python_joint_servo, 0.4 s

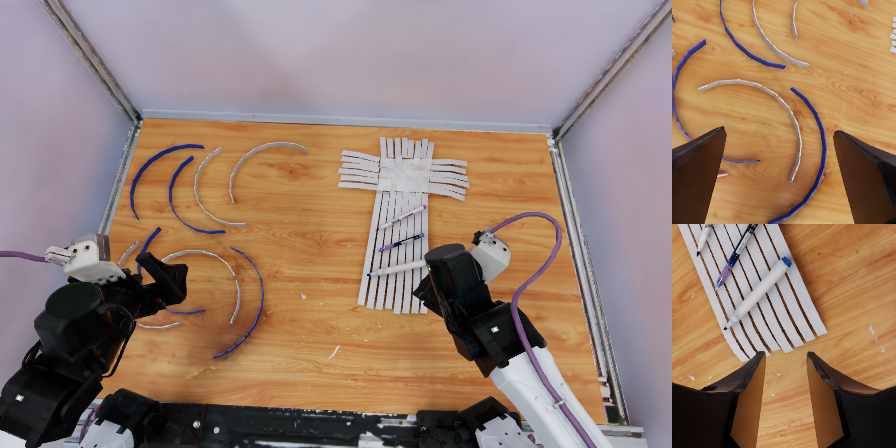R joints 25 60 48 -45 21 53, 245 -226 144, 61 -10 -78, -47 -84 -26, 33. L joints -16 34 39 -32 -16 -27, 240 265 211, 89 2 -46, 17 -94 28, 87. Camera 49 -48 855, 41 1 -91, 2 -100 0
right.servo_j([0.434, 1.046, 0.835, -0.777, 0.370, 0.917])
right.gripper.move(0.033)
left.servo_j([-0.287, 0.601, 0.676, -0.560, -0.275, -0.465])
left.gripper.move(0.087)

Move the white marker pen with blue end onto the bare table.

right.servo_j([0.421, 1.399, 1.069, -0.926, 0.366, 1.320])
right.gripper.move(0.032)
